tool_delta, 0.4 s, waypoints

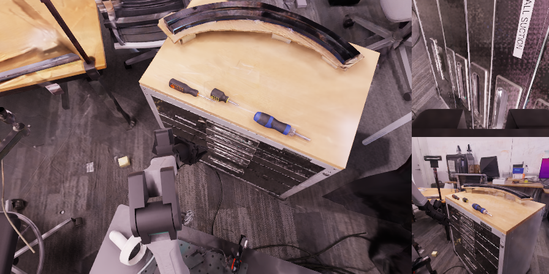R -21 915 289, 47 73 50, 30 -66 68, 12. Camera 770, -2 94 35, 100 2 0

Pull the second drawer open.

R456510538486488503498
